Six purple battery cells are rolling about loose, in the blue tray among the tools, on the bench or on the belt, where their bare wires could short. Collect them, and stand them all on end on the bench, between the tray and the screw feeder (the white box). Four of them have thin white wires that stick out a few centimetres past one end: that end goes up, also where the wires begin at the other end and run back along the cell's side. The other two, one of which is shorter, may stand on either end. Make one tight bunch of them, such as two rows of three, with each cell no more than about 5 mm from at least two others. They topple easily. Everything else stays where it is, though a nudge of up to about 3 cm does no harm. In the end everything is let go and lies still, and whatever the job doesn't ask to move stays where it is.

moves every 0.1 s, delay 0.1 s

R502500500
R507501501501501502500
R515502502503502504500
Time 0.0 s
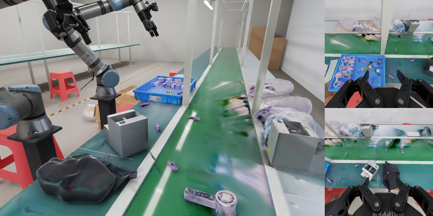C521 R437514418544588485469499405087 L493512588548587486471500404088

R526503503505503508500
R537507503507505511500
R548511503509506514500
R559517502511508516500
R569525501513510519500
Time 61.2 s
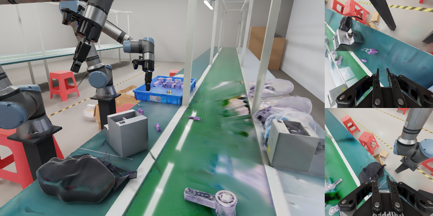C521 R425534422465587465450515585032 L482585540502585448481552583026

L521517576507513482500
L518517579508513482500
L514518580509514482500
L510518581510514483500
L505518581510515483500
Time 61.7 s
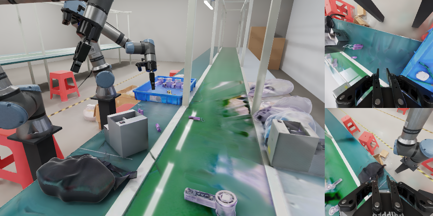C521 R425534422465587465450515585032 L488590563512587453502547588026

L501518581511515484500
L496517579511515485500
L493517577511515486500
L489517573512515487500
L486516570512514488500
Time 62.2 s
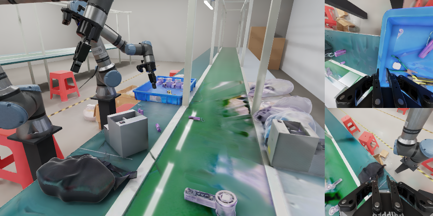C521 R425534422465587465450515585032 L489596587520589460523536591026

L484516565512514489500
L482515561511513490500
L481514556511513491500
L480513551510512492500
L480512545509511494500
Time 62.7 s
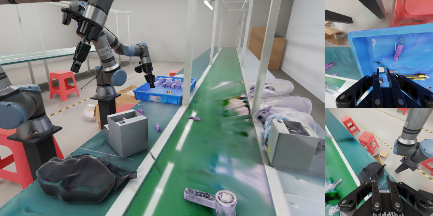C521 R425534422465587465450515585032 L485600607525591467539521590026

L481510539508510495500
L483509533507509496500
L485508527506508496500
L488506521505506497500
L491504515504504498500
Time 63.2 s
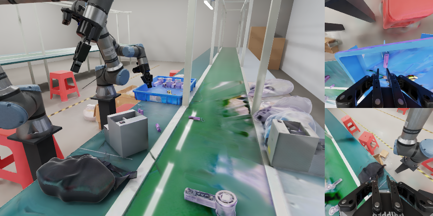C521 R425534422465587465450515585032 L479603618527592472549512586026

L494503510502503499500
L497501506
L498501503
hold
hold
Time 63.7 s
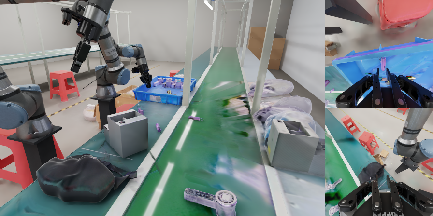C521 R425534422465587465450515585032 L478604621528592473552509585026

hold
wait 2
L502505501
L503511501500498500500
L503516501
L503520500
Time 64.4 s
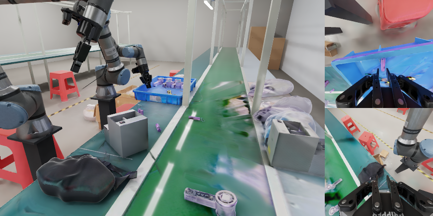C521 R425534422465587465450515585032 L478605622528592473552509585026

L502522499
L502523499
L502522499
L501520499
L501517499
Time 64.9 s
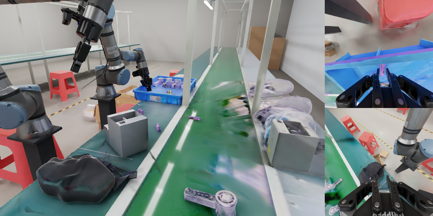C521 R425534422465587465450515585032 L478612622528592474551509586026

L501514499
L500510499
L500508498
L500505498
L500503499
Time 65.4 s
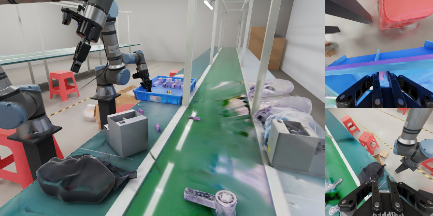C521 R425534422465587465450515585032 L478616622528592474551509586026

L501502499
hold
L501500499500500500474
L500500499500500500474
L500500499500500500474
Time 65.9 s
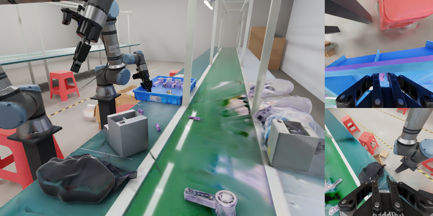C521 R425534422465587465450515585032 L479616622528592474551509586026

hold
L500500500500500500483
L500500500500500500483
L500500500500500500483
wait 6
L500496500
L500493500
L500487500
L500482500
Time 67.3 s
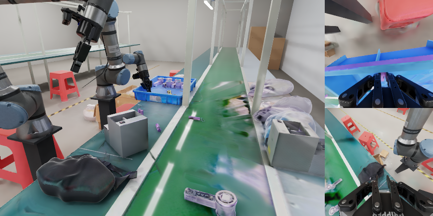C521 R425534422465587465450515585032 L478616621528592474551509586017

L500479500500498503490
L500477499499495507490
L499476498498491514490
L499475498496487520490
L498475496495484524490
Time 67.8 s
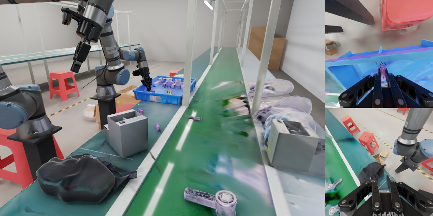C521 R425534422465587465450515585032 L478610621524593474547513587017

L498475495495482526490
L498476493495481527490
L498477491495481528490
L499483493496486521490
L499488495497490515490
